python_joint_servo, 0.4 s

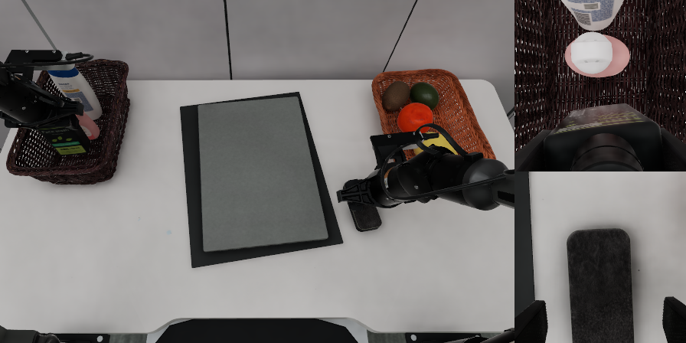R joints 19 94 -39 -15 23 25, 295 -221 62, 30 4 -95, 15 -99 1, 74. L joints 13 107 -77 -6 48 16, 414 388 140, 29 0 -96, 2 -100 1, 63. Camera -3 2 688, 49 0 -87, 0 -100 0
right.servo_j([0.323, 1.638, -0.685, -0.254, 0.399, 0.433])
right.gripper.move(0.074)
left.servo_j([0.224, 1.860, -1.340, -0.100, 0.841, 0.274])
left.gripper.move(0.063)

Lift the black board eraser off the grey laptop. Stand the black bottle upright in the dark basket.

right.gripper.move(0.075)
left.servo_j([0.223, 1.867, -1.334, -0.097, 0.812, 0.271])
left.gripper.move(0.022)
